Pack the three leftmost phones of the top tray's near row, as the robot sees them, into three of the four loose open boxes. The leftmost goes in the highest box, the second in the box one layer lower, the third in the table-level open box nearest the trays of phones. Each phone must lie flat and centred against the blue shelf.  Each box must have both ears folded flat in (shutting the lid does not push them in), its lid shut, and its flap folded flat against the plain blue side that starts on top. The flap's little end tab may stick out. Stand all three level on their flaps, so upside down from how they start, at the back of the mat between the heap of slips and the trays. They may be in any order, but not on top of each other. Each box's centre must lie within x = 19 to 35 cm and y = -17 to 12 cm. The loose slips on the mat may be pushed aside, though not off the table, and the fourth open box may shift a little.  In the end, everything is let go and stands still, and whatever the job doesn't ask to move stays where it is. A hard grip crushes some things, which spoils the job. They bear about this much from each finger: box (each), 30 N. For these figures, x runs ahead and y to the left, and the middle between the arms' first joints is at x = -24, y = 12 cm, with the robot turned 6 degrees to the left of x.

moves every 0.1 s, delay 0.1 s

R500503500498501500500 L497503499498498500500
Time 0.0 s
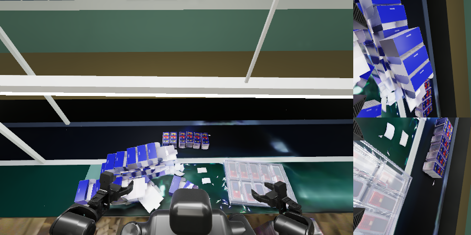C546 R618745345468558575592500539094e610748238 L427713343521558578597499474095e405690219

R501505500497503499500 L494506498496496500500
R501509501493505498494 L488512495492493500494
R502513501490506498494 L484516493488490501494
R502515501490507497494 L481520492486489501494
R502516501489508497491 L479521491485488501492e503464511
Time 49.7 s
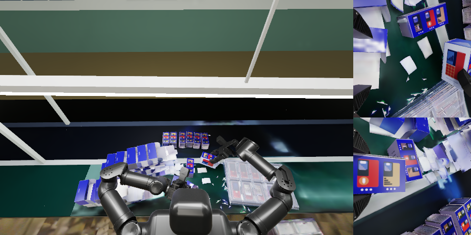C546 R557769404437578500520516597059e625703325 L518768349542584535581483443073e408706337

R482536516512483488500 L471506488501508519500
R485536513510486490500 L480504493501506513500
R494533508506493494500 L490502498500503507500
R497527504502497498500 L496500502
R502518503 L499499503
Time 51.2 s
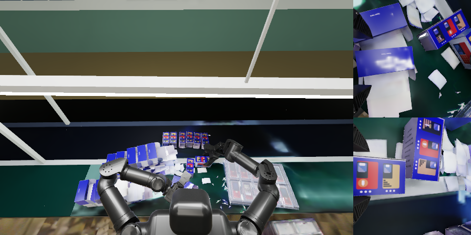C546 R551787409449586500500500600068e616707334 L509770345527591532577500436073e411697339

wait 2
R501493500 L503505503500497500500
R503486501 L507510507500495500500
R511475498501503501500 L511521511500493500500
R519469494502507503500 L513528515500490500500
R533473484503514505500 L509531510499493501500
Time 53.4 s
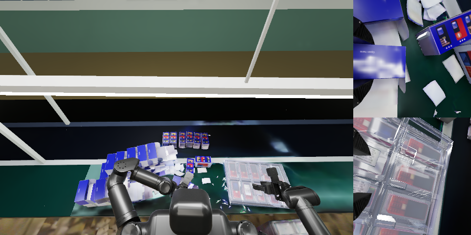C546 R640771354486587548598507516058e637697250 L514785352522591536585500447055e421703345

R555490471489519495500
R550492472489517495500
R532493483493511496500
R518495491496506498500 Le502494501
R506498497498502500500 Le502494501
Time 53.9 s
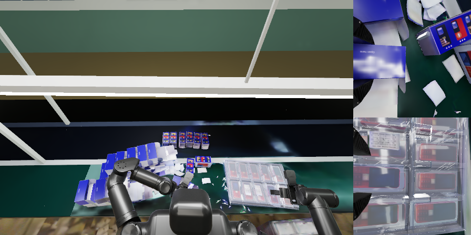C546 R660768342503594535600500491058e637695250 L514785352522591536585500447055e421703345

R502499499
hold
hold
R500506503 L500495500
R500512506500501500500 L500490500
R500524508 L505479503500499497500
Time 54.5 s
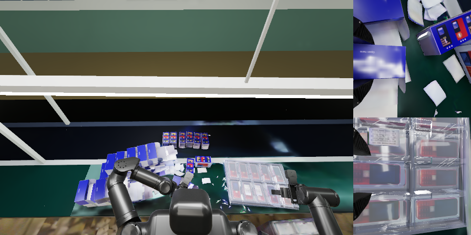C546 R661770343504594534599500490058e638695252 L514784351522591536585500447055e420701344

R500530510500502500500 L509471507500498494500
R500530507 L521469513500496485500
R499525505 L530472518500494478500
R500517502500500501495 L535476522499492474500
R500511500499500500495 L538478523498492472500
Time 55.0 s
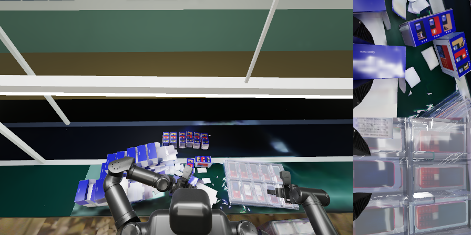C546 R661782347504594535599500488058e639697255 L526771357545581537585475454055e416703342

R500506499499500500487 L539478526498491471500
R499502500500500500488 L538479527497490471500
R499500500500500501487 L538479527497491471500
R499500500500500500489 L539479527498491472500
R500497500500500500494 L539479527498491472500
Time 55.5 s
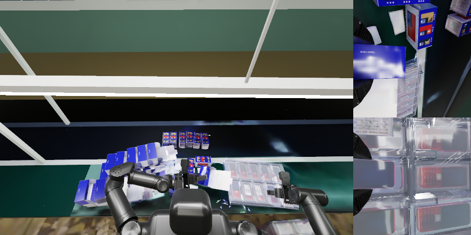C546 R661783347504594534599500488047e639697256 L546759371574551544566433468055e418718340

R499493500500500500494 L539479527498491471500
R497480501501500501494 L538479528498491471500e531546496
R495470501501500501504 L539479528498491471500
R481464504504498501500 L532483524498492476500
R468463505506497502500 L525487519498494481500
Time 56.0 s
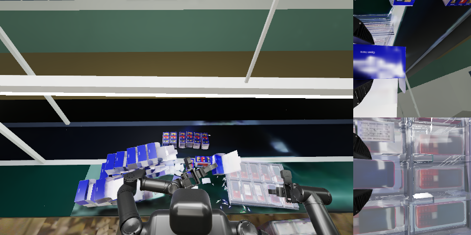C546 R658774347503594535599501489047e639697254 L566748384583513554530407477055e431736339

R453464504507495503500 L514492512499496489500
R444465504508494503500 L506496506499498495500
R439465503508493504500 L501497503
R441464502508493503500e492491483 L501497502
R442464503508493503500e493488487 L501498501
